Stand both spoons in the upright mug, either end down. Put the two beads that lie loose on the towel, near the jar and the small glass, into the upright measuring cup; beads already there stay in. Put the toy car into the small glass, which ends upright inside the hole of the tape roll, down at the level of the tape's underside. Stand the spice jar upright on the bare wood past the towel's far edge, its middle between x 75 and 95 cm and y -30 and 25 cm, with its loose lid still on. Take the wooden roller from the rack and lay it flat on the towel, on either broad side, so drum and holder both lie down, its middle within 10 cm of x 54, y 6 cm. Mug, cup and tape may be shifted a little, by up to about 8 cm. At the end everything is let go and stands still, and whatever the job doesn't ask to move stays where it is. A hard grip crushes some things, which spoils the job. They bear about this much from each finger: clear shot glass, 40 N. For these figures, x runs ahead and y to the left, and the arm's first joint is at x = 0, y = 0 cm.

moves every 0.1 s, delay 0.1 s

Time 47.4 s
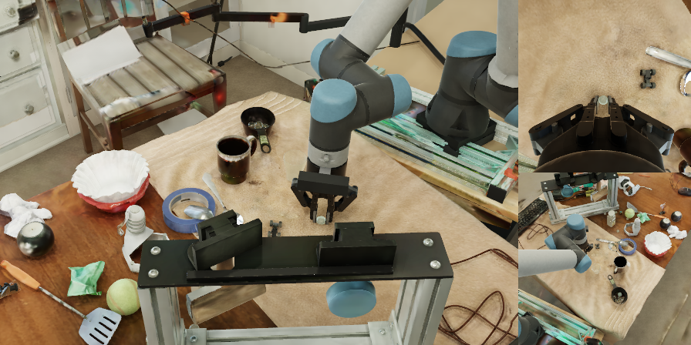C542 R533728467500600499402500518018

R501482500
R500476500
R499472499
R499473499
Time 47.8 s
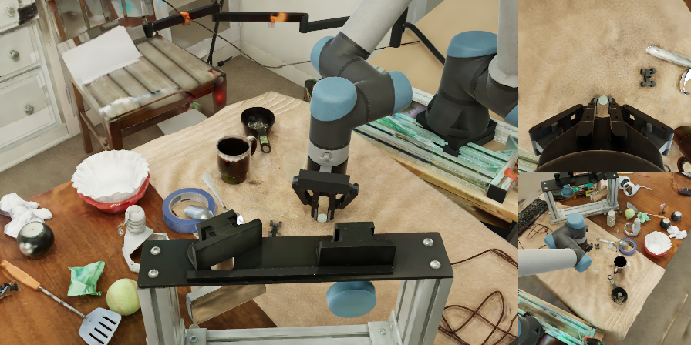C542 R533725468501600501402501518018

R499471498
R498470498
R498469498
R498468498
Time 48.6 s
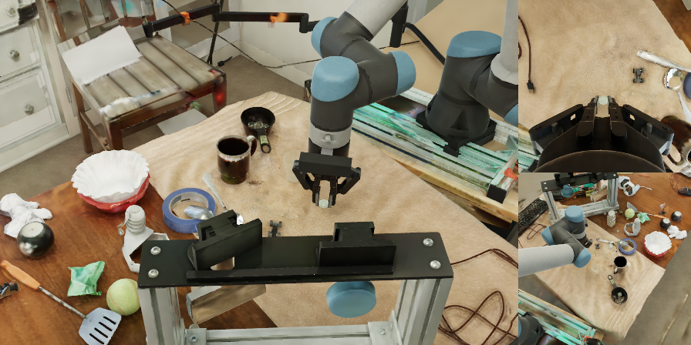C542 R533715468501600501402501518018

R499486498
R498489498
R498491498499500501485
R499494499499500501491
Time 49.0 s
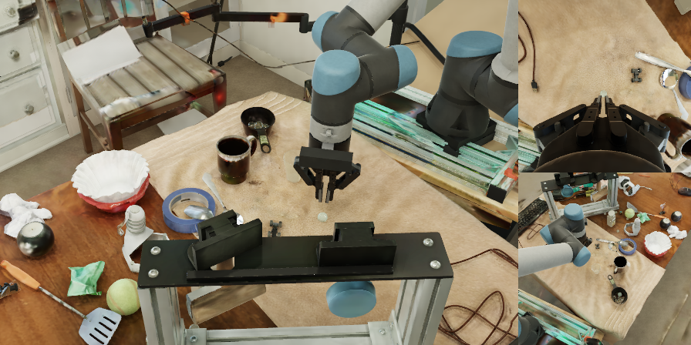C542 R533712468500600501402500518002

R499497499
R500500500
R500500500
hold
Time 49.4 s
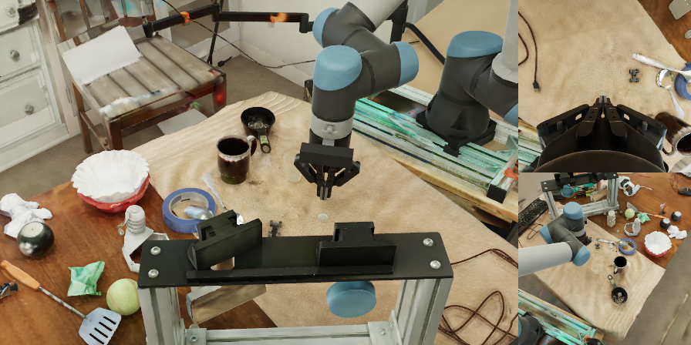C542 R533711467500600500402500518001

hold
hold
R501508502500500500533
R501513503500500500533
R502519504501500499533
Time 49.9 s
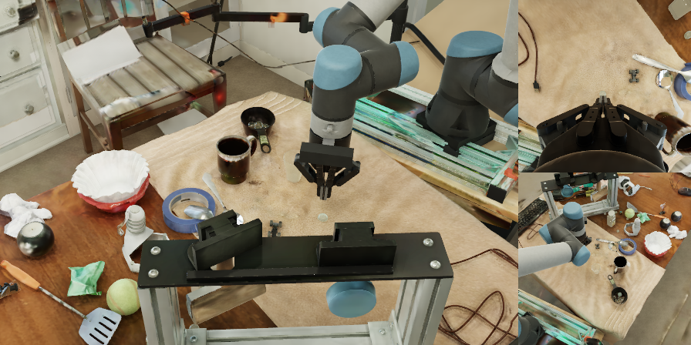C542 R533711467499600500402499518001

R502523505501500499533
R503526506501500498521
R503526506501500498507
R503526506
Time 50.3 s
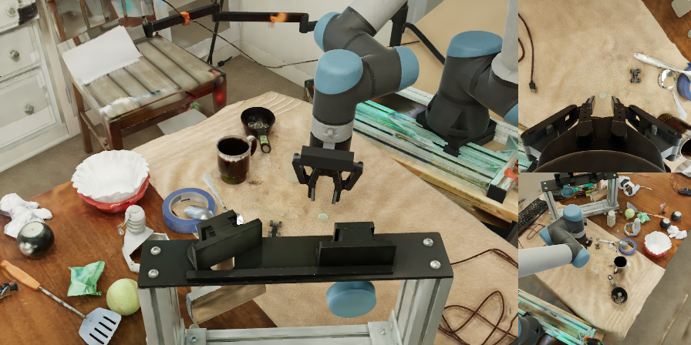C542 R533714468499600499402499518034

R503525506
R503521505
R502520504
R502519504
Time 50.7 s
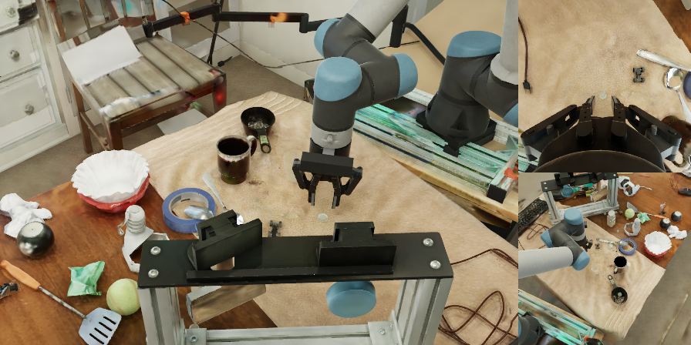C542 R533718469499600500402499518034

R502519503
R502519503
R502518503
R502517503
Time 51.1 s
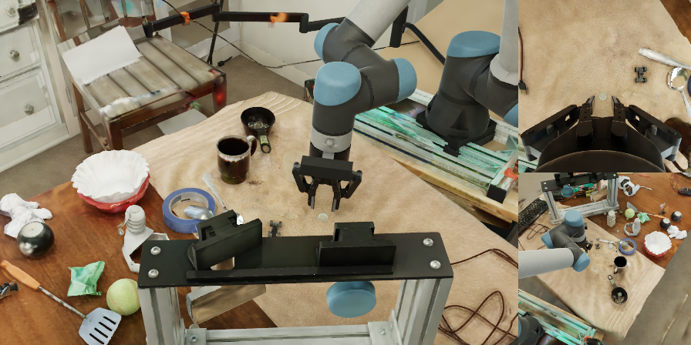C542 R533720469499600500402499518034

R502517502
R502516502
R502515502
R502515502
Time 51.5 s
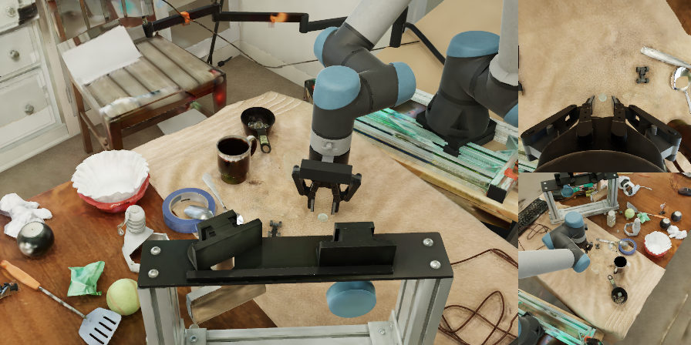C542 R533722469499600500402499518034

R502514502
R502513503
R502513503
R502513503
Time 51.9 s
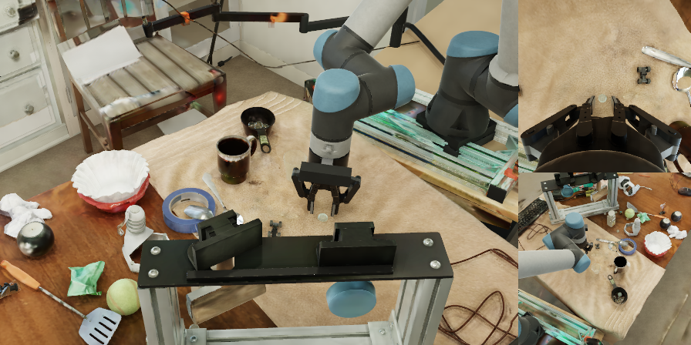C542 R533724469499600500402499518034

R502513502
R502512502
R502512502
R503512502
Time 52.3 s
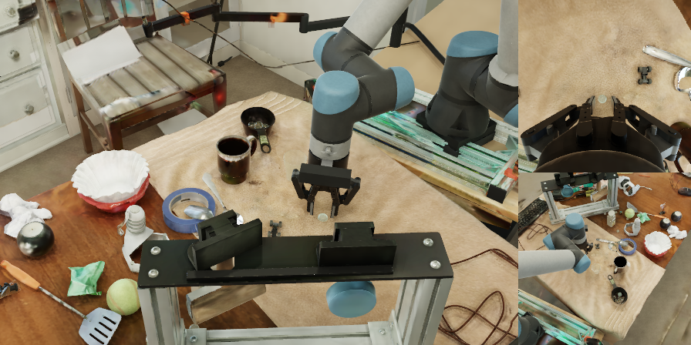C542 R533725469499600500402499518034

R503513503
R503513503
R503512503
R503512502
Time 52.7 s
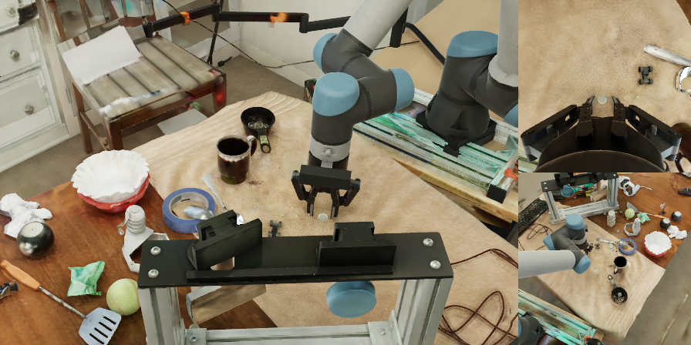C542 R533726469499600500402499518034

R502511502
R502510502
R502509502
R502509502
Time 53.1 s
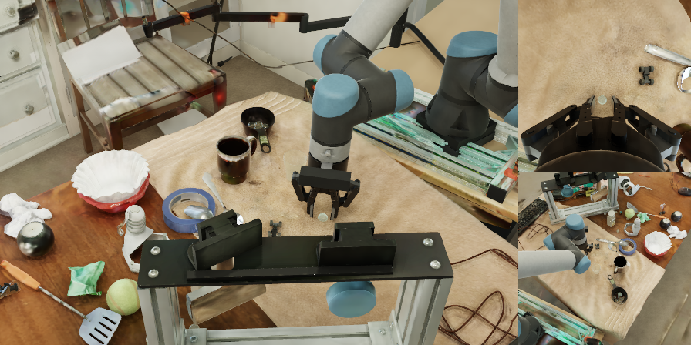C542 R533726469499600500402499518034

R502508502
R502506502
R501504502
hold
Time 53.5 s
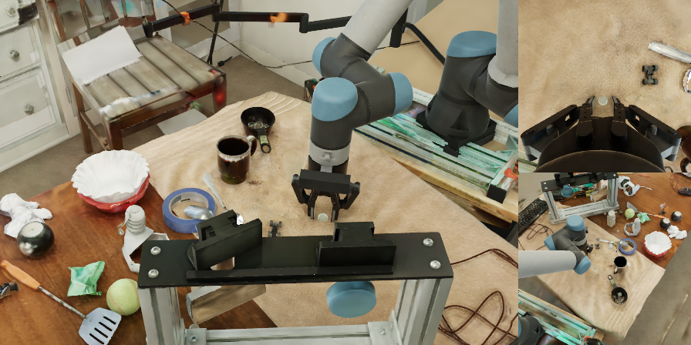C542 R534728469501600500402500518034

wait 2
R500498499
R500498499
R500498499
R500498499
R500498499
R500498499
R500498499
R500497499
R500496499
R499496499
R499497500
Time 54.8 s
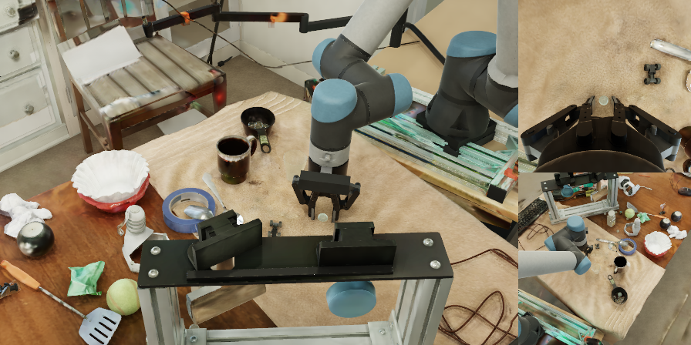C542 R534729470501600501402501518034

R499497500
R499498500
R499498500
R499498500
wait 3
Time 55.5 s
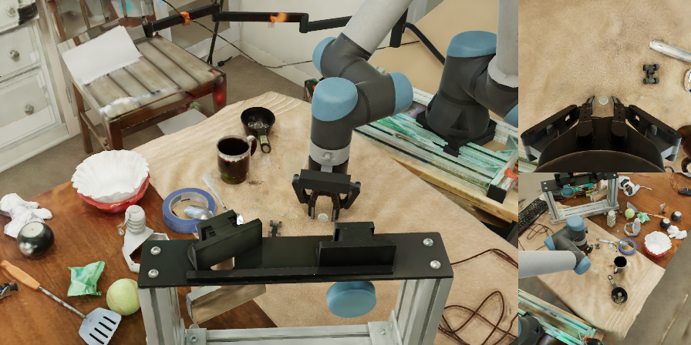C542 R534728469501600500402500518034

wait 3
R500501500
R500501500500500500466
R500501500500500500466
R500501500500500500466
hold
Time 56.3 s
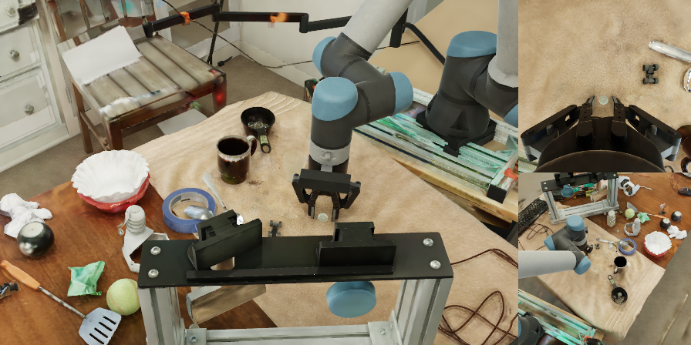C542 R534728469500600500402500518022

R500501500500500500478
R500501500500500500482
R500495500500500500482
R500489500500500500482
R500483500
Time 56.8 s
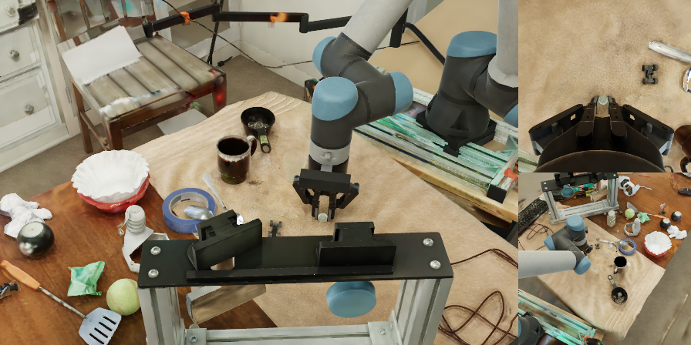C542 R534728469500600500402500518018

R500478500
R500475500
R500478500
R500477500
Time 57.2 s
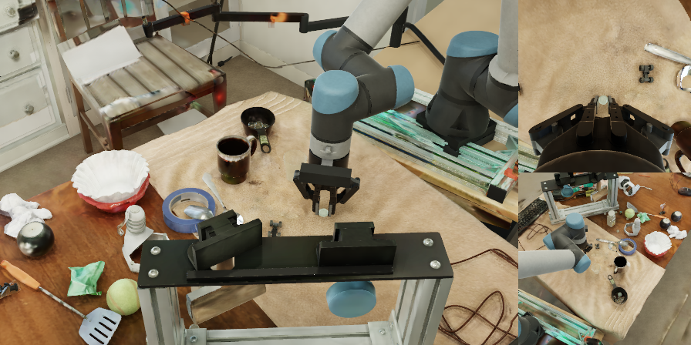C542 R534723469501600500402500518018

R500476500
R500475500
R500474500
R500473500
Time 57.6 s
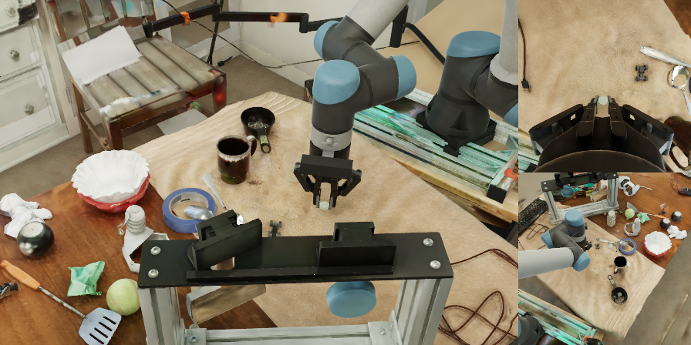C542 R534718469501600500402500518018

R500476500
R500482500
R499488500
R499492500
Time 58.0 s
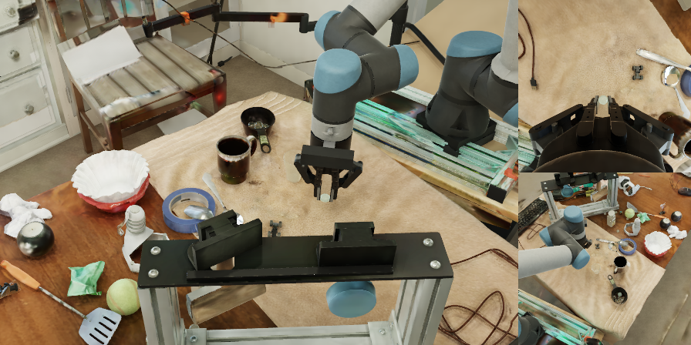C542 R534713470501600500402500518018

R499495500
R500496500
R500497500
R500497500
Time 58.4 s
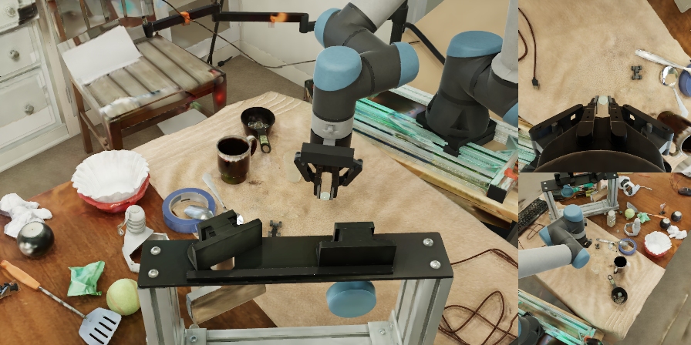C542 R534712469500600500402500518018

hold
hold
hold
hold
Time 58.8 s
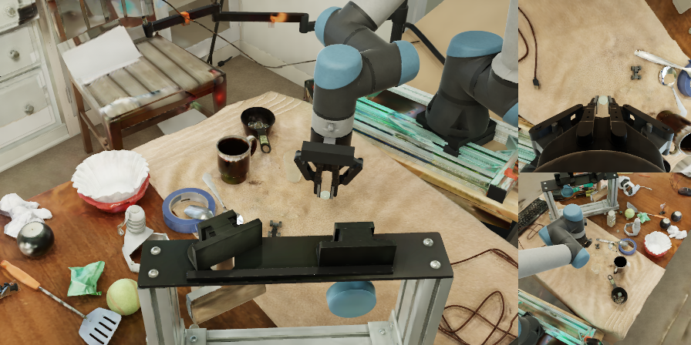C542 R534712469500600500402500518018

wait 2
R493500507
R477498526
R454494555
R433490590
R419486625
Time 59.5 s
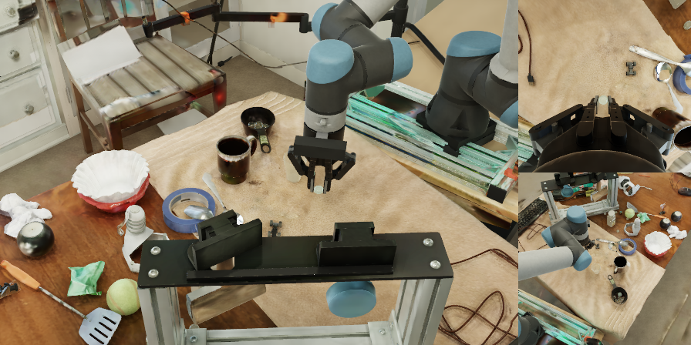C542 R527711477500600500402500518018

R434488607
R437486626
R457490594
R460488611
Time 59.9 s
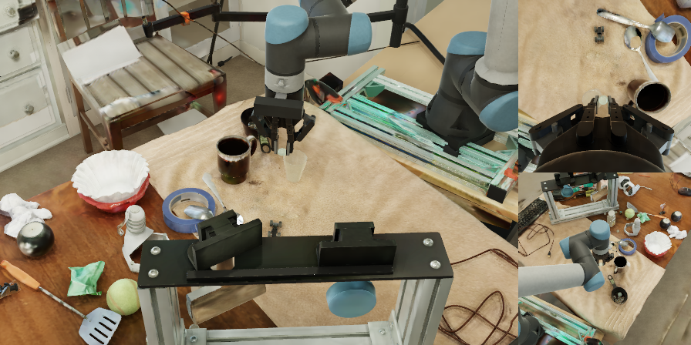C542 R510708505500600500402500518018

R465488621
R474490598
R480490597
R488492576
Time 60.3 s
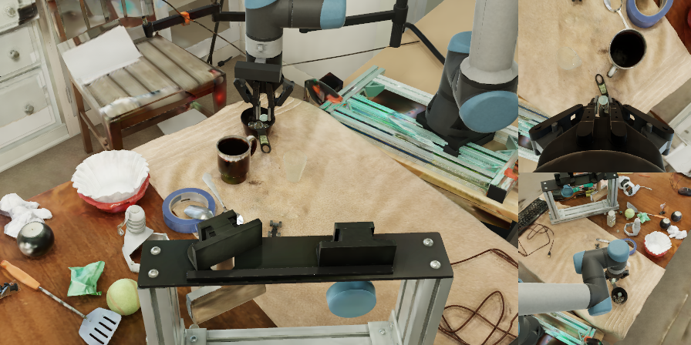C542 R502705531500600500402500518018

R493494554
R497496534
R499498519
R499499509
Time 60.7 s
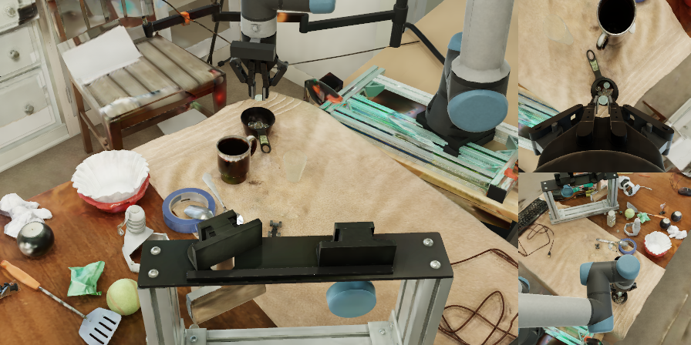C542 R500704543500600500402500518018

R500500504
hold
hold
hold
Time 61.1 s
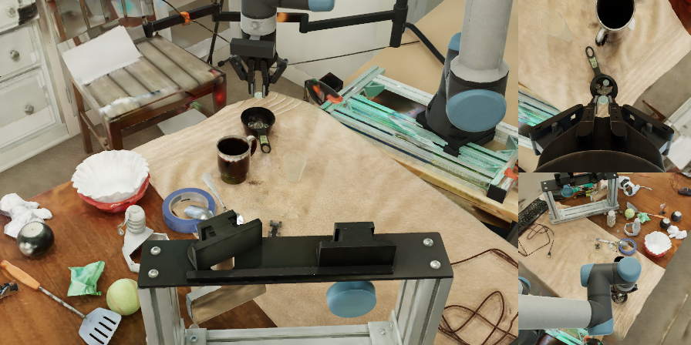C542 R500704544500600500402500518018

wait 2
R500506500
R500512499
R500518499
R500523499
R501528499
R501530499
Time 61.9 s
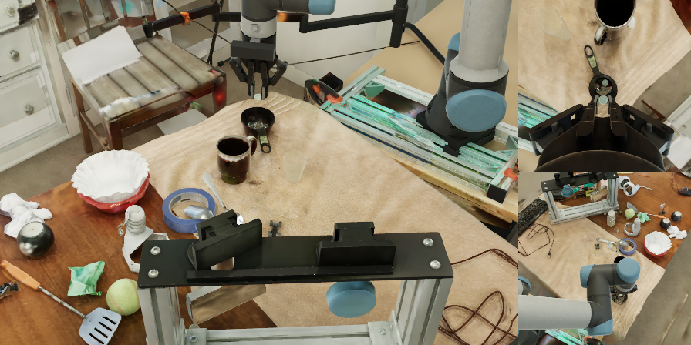C542 R500706544499600500402499518018

R502526499
R502526499
R502527498
R502529498
